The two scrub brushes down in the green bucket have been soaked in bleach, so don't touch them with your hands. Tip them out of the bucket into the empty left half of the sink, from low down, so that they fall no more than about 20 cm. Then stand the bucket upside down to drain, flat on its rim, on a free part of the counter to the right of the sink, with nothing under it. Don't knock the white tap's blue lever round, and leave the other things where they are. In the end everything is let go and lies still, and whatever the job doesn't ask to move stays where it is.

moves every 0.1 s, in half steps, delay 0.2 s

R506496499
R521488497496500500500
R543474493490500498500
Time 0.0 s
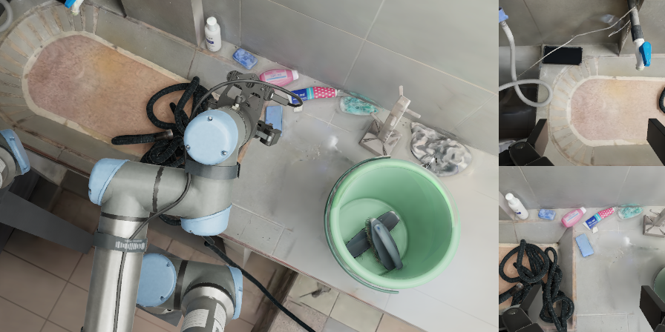C575 R504754344521588543589501455087 L342753420519587545591502458088

R569464488486500498500
R595456480484500499500
R617450472483500501500
R635448459481498502500
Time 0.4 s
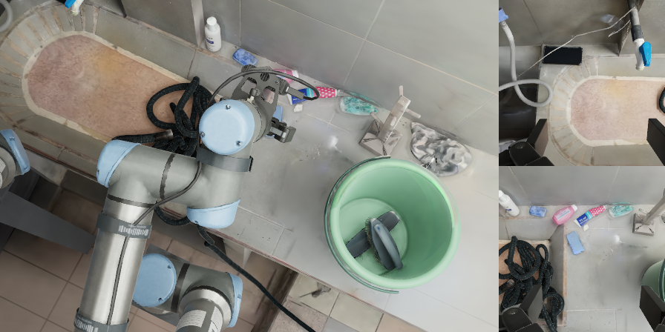C575 R515748342522590537589497456087 L342753420519587545591502458088

R653450445481498507500
R669456426482498508500
R676462405487500510500
R680470384490498511500
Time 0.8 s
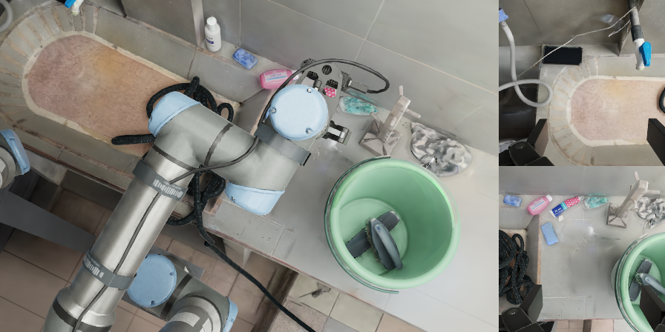C575 R542739332518595526590495457087 L342753420519587545591502458088

R676480361494500511500
R665490347497498512500
R648498334501500511500
R628502333504500509500
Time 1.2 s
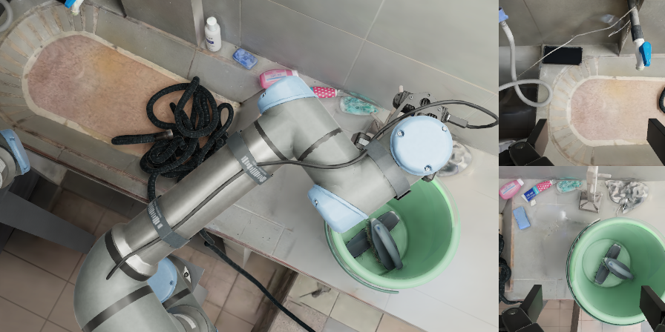C575 R573735309511597522591499458087 L342753420519587545591502458088

R602508340506502508500
R577510361505500506500
R553510392
R532508432503500501500
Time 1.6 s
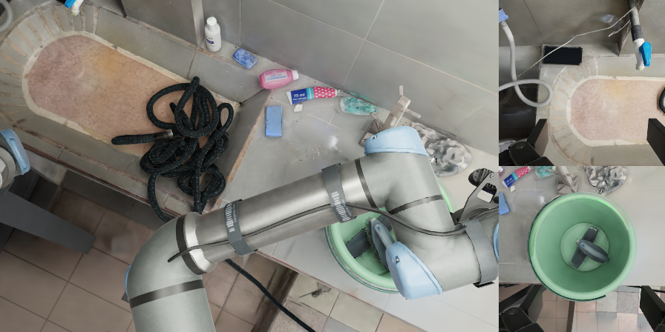C575 R594736280506597524590505457087 L342753420519587545591502458088

R513504470
R503500492
hold
hold
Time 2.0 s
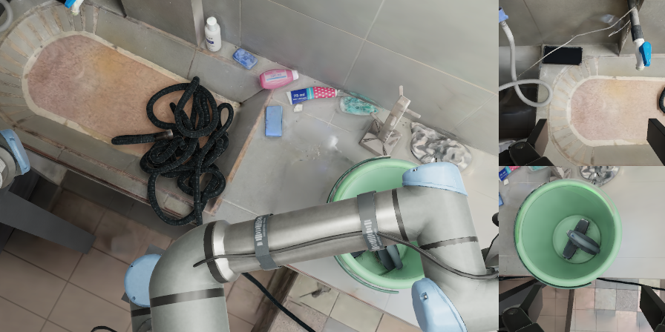C575 R597737271505597526590506457087 L342753420519587545591502458088

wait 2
L503498503
L512494508499500498500
L525488517497500495500
L539480528497500493500
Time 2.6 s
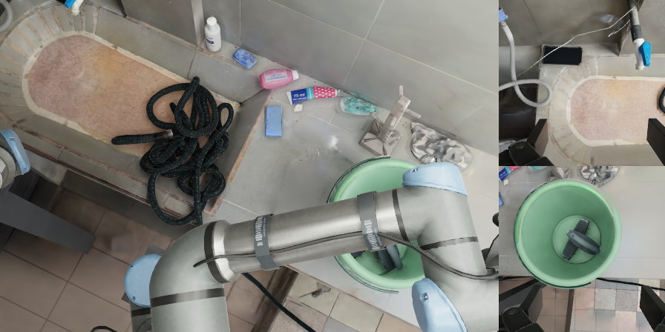C575 R598736271505597526590506458087 L342753420519588544591502458088

L558476539494500492500
L576474546493500490500
L597474552492500488500
L616474556490502487500
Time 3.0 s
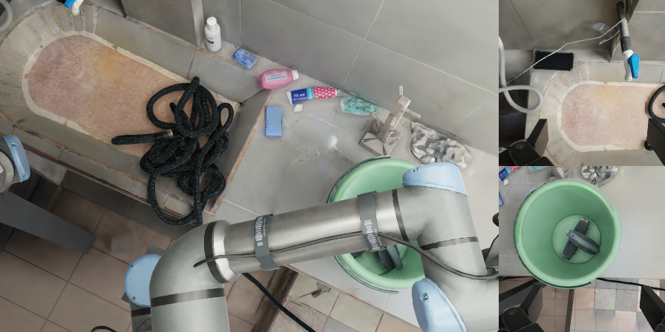C575 R598736271505597526590506458087 L352750426524588541591495458088

L641478556487502486500
L666484553486500484500
L692492543484500485500
L718502529483500488500
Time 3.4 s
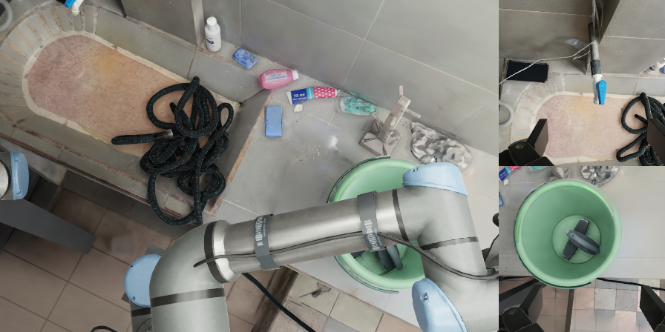C575 R598736271505597526590506458087 L376746436532588535589484458088

L740512510482500489500
L761524487482500489500
L779536459480500490500
L789548425480500490500
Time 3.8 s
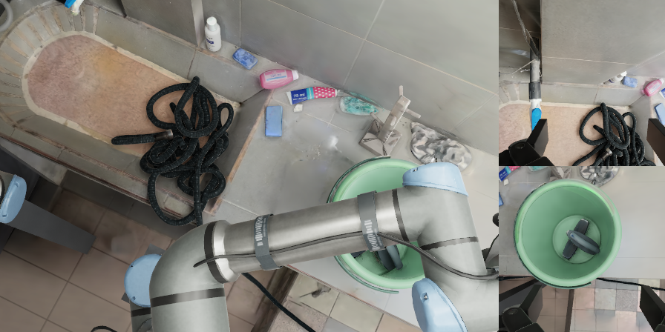C575 R598736271505597526590506458087 L419747439539589525588473461088

L795560390479500492500
L688542420487500495500
L684550397486500498500
L698562362485500496500
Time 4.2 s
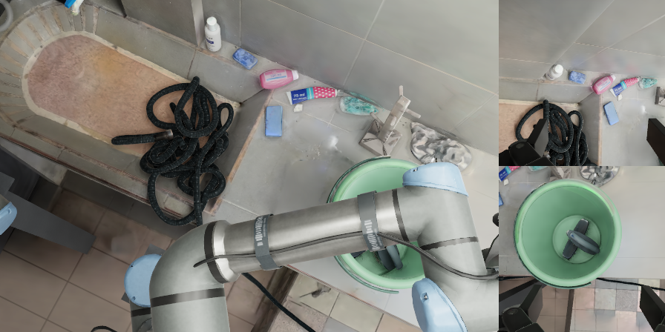C575 R598736271505597526590506458087 L469757423543589513586464464088

L676554375486500498500
L660558360488500499500
L667570328487500500500
L648564343488500499500
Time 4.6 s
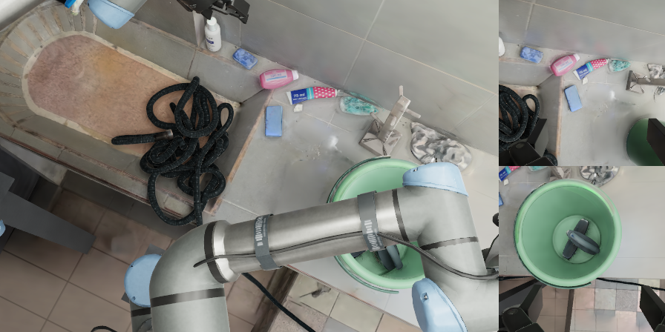C575 R598736271505597526590506458087 L496765403544589507586460468088

L626564340487500500500
L624572315487498501500
L610562332489500501500
L586562339492500502500
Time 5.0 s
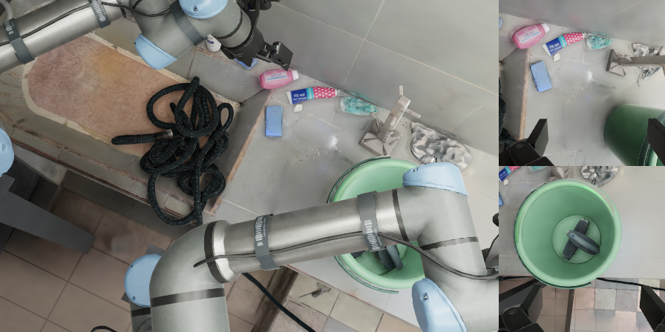C575 R598736271505597526590506458087 L525779369544590498586457471088

L579566327489500501500
L595586271487500501500
L569576303488500503500
L550560336492500502500
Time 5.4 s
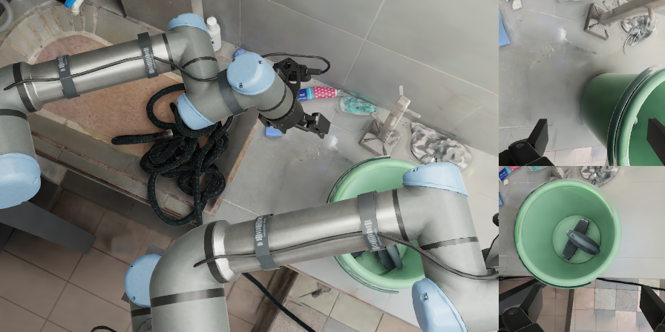C575 R598736271505597526590506458087 L540792335544590492586456474088

L530546380494500501500
L517528426
L507512468
L503504492
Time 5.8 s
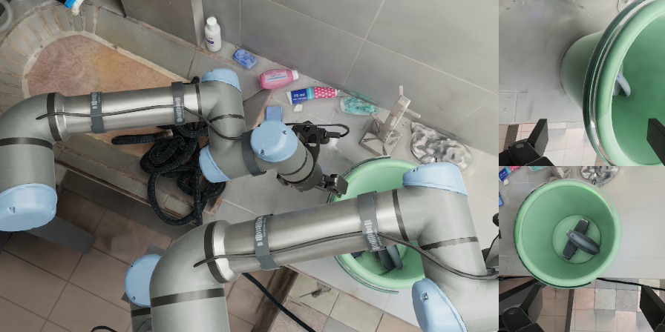C575 R598736271505597526590506458087 L547801311543590489586456476088

hold
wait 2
L511510499
L519516498
L525520497499498503500
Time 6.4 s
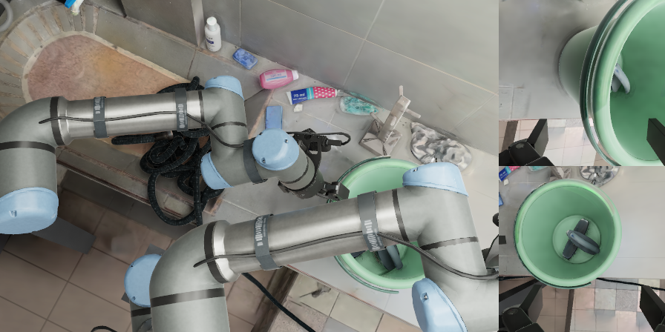C575 R598736271505597526590506458087 L548802310543590489586456476088

L525522497
L519516498
L514520498
L511522495
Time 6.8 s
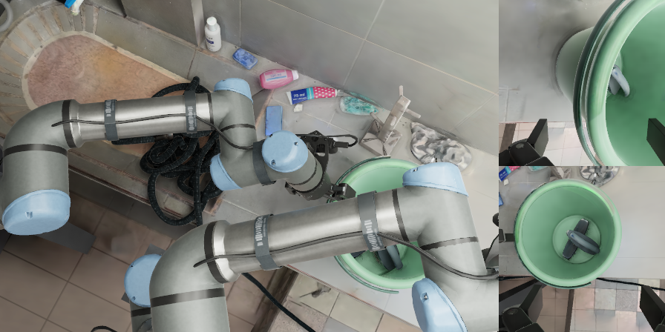C575 R598736271505597526590506458087 L552805310542590489587456477088

L514528496
L514528496
L514528496
L514526496
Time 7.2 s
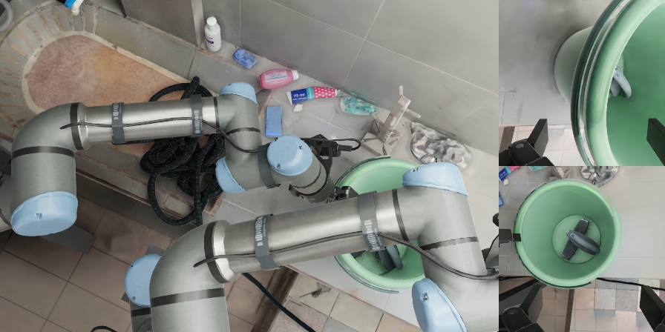C575 R598736271505597526590506458087 L554810309542590489587457477088

L512522497
L510520498
L509518496
L509516496
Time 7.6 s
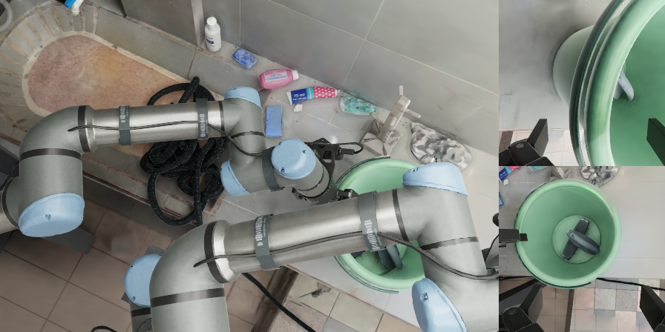C575 R598736271505597526590506458087 L556814309542590489587457477088

L507514497
L507512497
L505510497
L506510499
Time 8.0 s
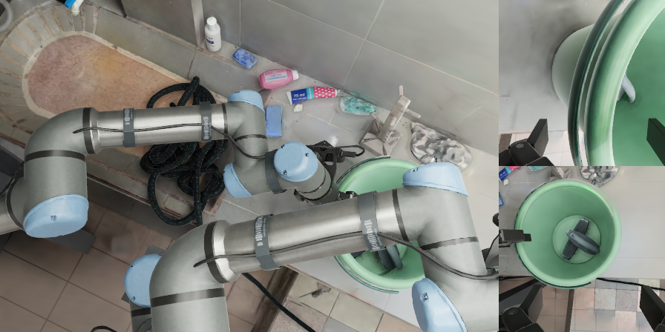C575 R598736271505597526590506458087 L558817308542590489587457477087

L504510500
L505510497
L505508497
L505506497
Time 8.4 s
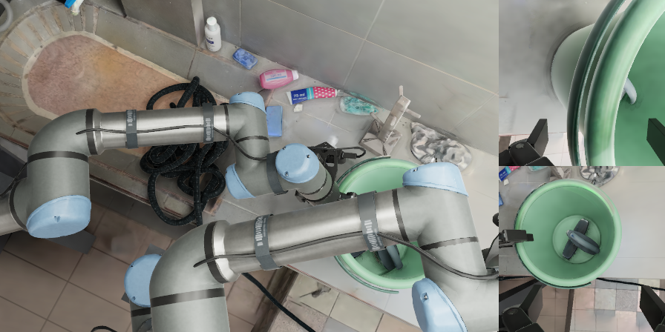C575 R598736271505597526590506458087 L558819308542590489587457477087

L504506498
L502506499
L502506499
L502506499
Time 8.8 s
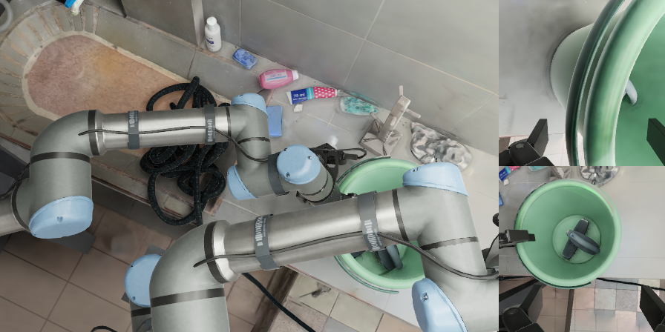C575 R598736271505597526590506458087 L559820308542590489587456477087

L502508499
L504506498
L504504498
L504504498
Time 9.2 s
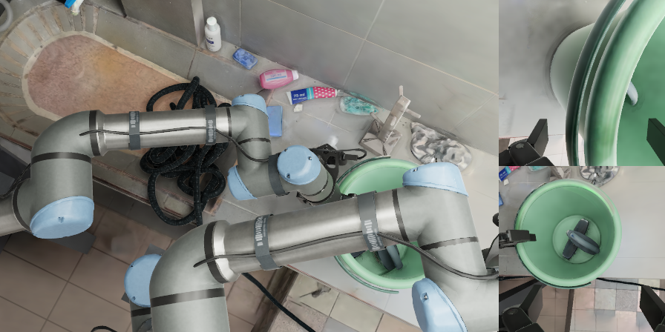C575 R598736271505597526590506458087 L559821308542590489587457477087

L502504499
L502506499
L504504498
L504504498
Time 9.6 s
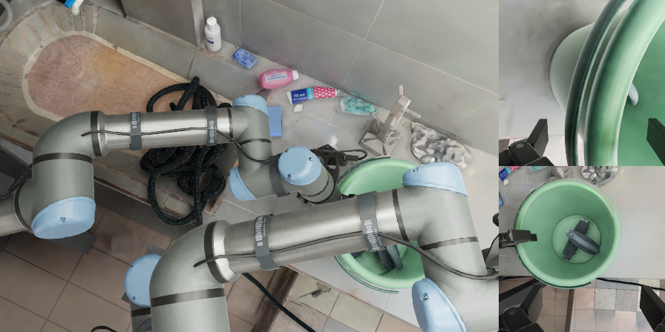C575 R598736271505597526590506458087 L560822308542590489587457477087

hold
hold
hold
hold
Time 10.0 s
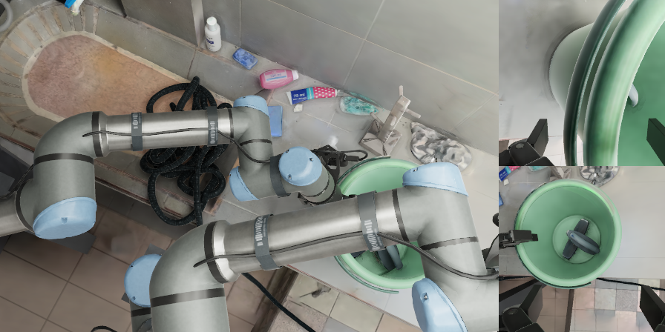C575 R598736271505597526590506458087 L560822308542590489587457477087

L500500500500500500460
L500500500500500500460
L500500500500500500460
L500500500500500500460
L500500500500500500460
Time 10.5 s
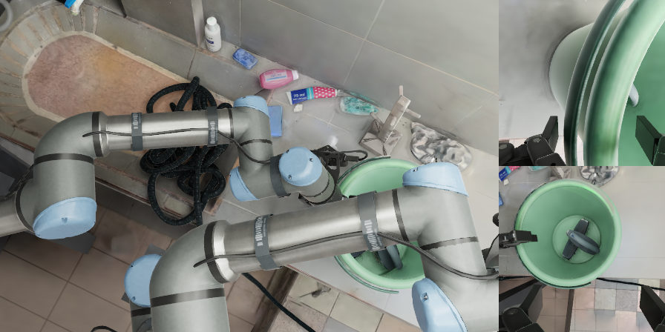C575 R598736271505597526590506458087 L560822308542590489587457477055

L500500500500500500460
L500500500500500500468
L500500500500500500474
L500500500500500500474
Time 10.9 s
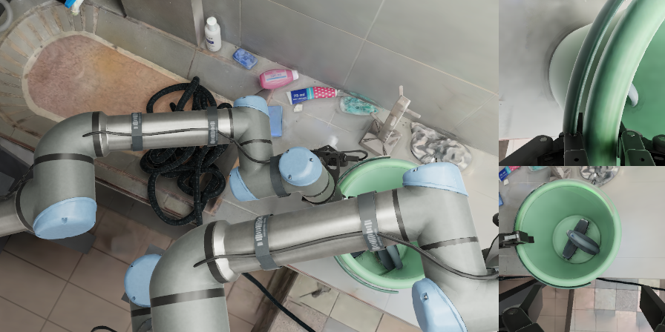C575 R598736271505597526590506458087 L560822308542590489587457477026

L500500500500500500474
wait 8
L488498503501500502490
L477494506501500506490
L467490511502500510490
L469486514502500510490
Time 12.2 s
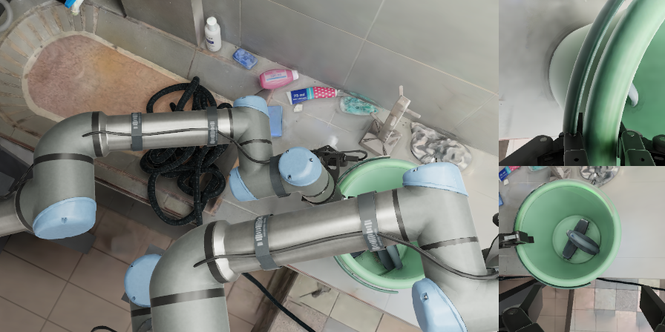C575 R598736271505597526590506458087 L559822308541591489588458477026

L481486511
L481486511502500504490
L478484510503500505490
L469482514503500507490
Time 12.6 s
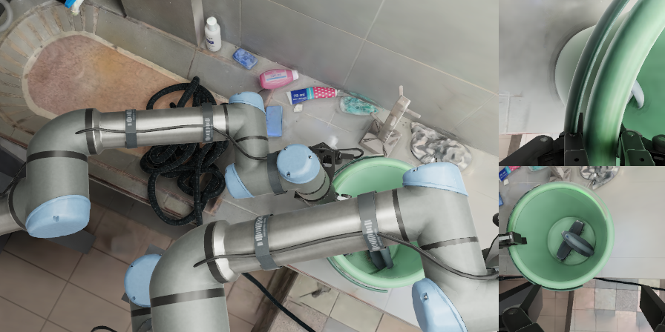C575 R598736271505597526590506458087 L554822309536593490590462476026

L469480514503500507490
L469482514503500507490
L469480514502500510490
L473482513502500508490
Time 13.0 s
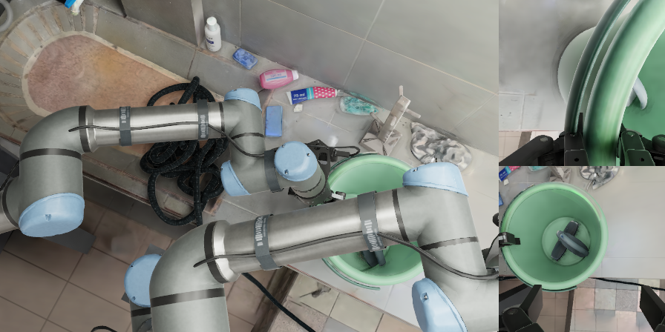C575 R598736271505597526590506458087 L549820311531595492591468476026

L473482513502500508490
L473480513503500507490
L471480513504498509490
L471482513504498509490
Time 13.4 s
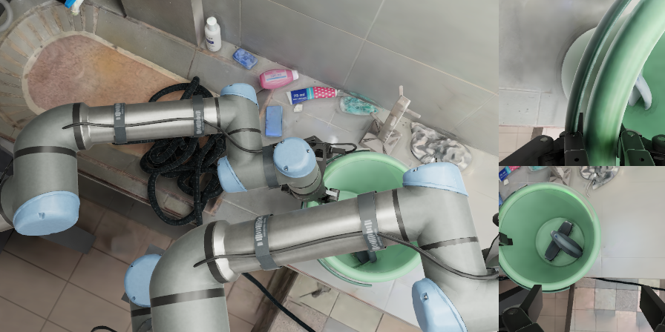C575 R598736271505597526590506458087 L544818313525597493593474475026

L471480513502498508490
L471480513502498508490
L469480514502498508490
L471482513504498509490
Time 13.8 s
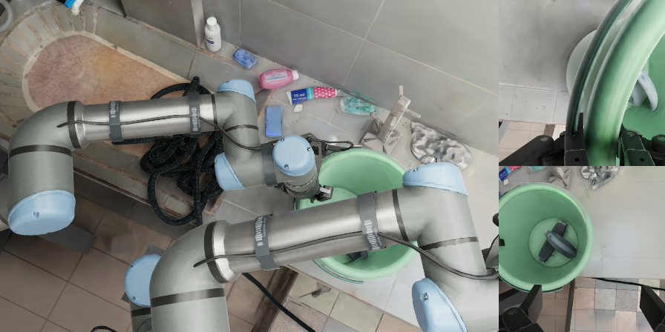C575 R598736271505597526590506458087 L538816315519598494595480476026

L471480513504496509490
L471480513502496510490
L470480512502494510490
L471480513502494510490
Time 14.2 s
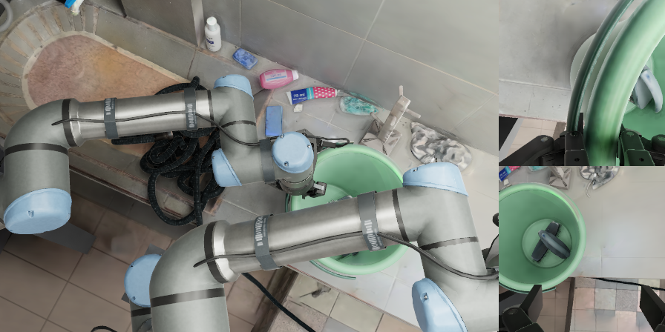C575 R598736271505597526590506458087 L533815317512599497597487477025

L471480513504494509490
L470478512502494510490
L471478513502494510490
L481482511501496506490
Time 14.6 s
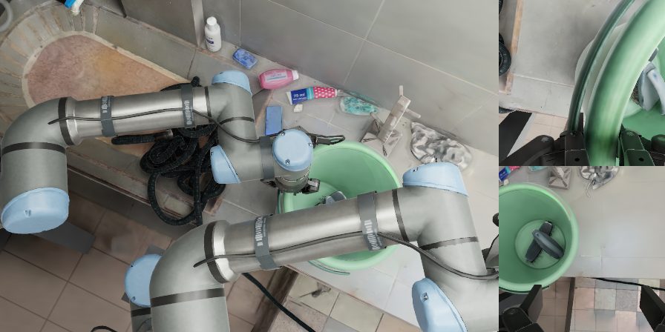C575 R598736271505597526590506458087 L527813319505600499598495480025

L481484511503496505490
L478482510502496508490
L470480512502494510490
L470480512501494511490
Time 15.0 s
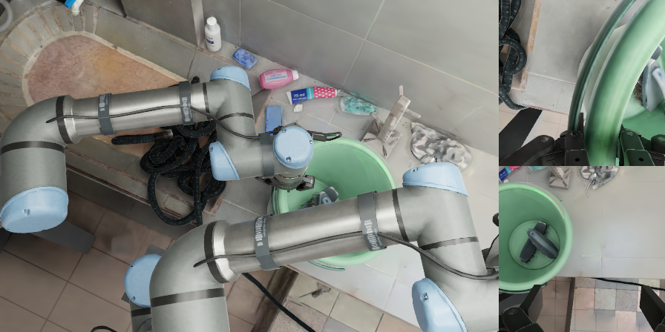C575 R598736271505597526590506458087 L523811320500600500599500483025

L469486514503494512490
L469482514501494513490
L478488510502496510490
L478490510501496511490
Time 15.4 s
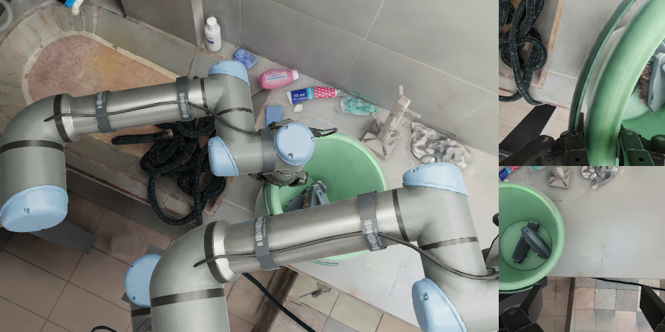C575 R598736271505597526590506458087 L517808322492600501599508487025

L476488511502496510490
L470486512501494513490
L468486512501494513490
L470482512501494513490
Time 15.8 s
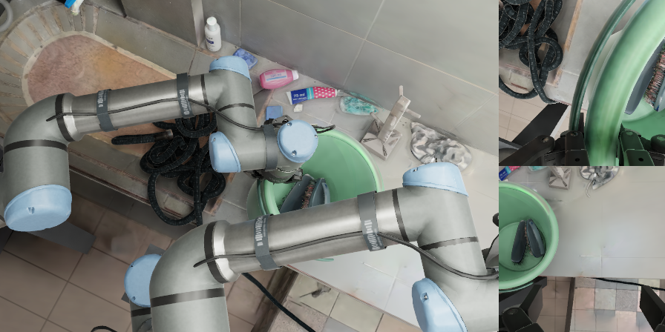C575 R598736271505597526590506458087 L513807324485599501598515489024

L470486512501496513490
L478490510502496508490
L476490511502496508490
L475490512501494511490
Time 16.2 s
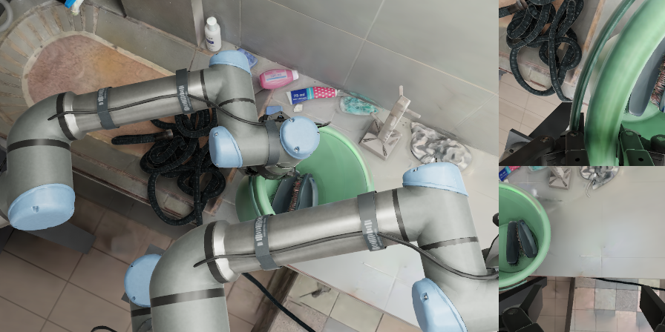C575 R598736271505597526590506458087 L507805325477597501597523492024

L468484512501494513490
L470486512501496513490
L468488512501496513490
L468484512500496513490
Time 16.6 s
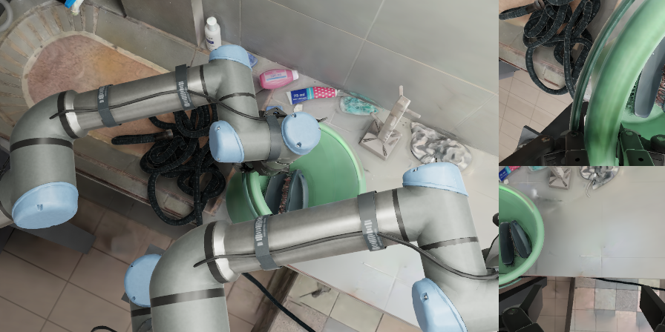C575 R598736271505597526590506458087 L503803327470595501595530495025

L475490512501494511490
L474490510501496511490
L472490511500496509490
L468488512500496509490
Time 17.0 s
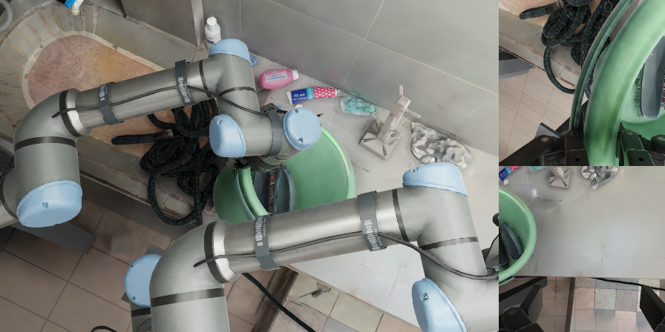C575 R598736271505597526590506458087 L498801328464593501593536498025

L468486512500494509490
L467484511500494509490
L468482512500494509490
L469484510500496509490
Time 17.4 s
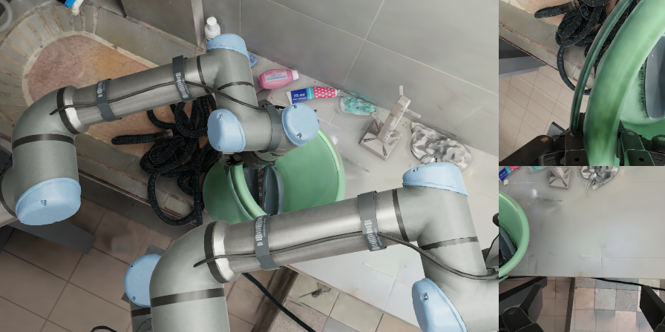C575 R598736271505597526590506458087 L492799330458591499591542501025

L472484511502496508490
L472484511501496506490
L470482512501496506490
L467482511499496507490
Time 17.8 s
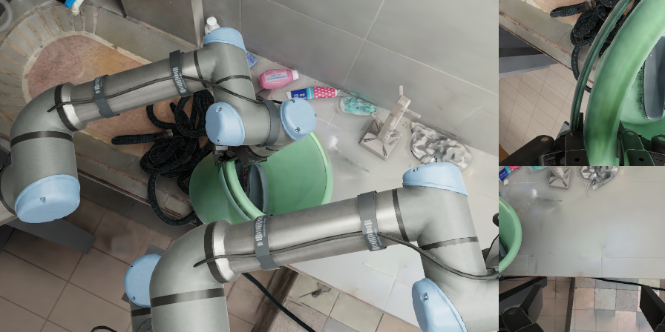C575 R598736271505597526590506458087 L487797332453588498588547503025

L467482511500496504490
L467482511500494504490
L470482512500494504490
L470482512500494504490
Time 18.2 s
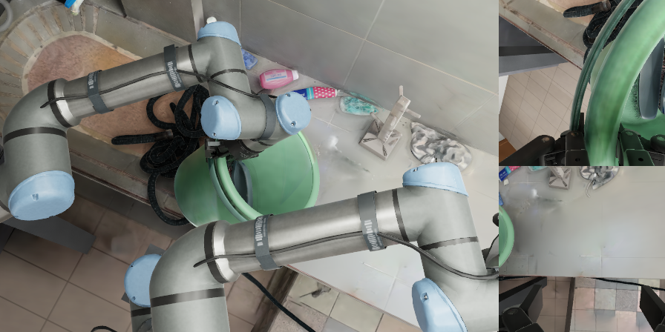C575 R598736271505597526590506458087 L481795333450586497586550505024

L469482510500496504490
L469480510500494504490
L471478509500492504490
L472478511500490504490
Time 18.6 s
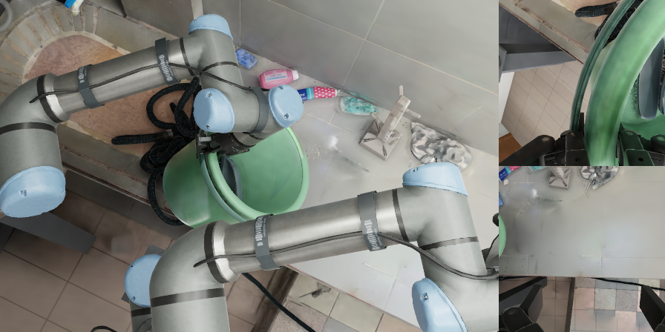C575 R598736271505597526590506458087 L476793335447584495584554507024

L471476509500490504490
L472478511498490505490
L469478510499490507490
L469478510499492507490
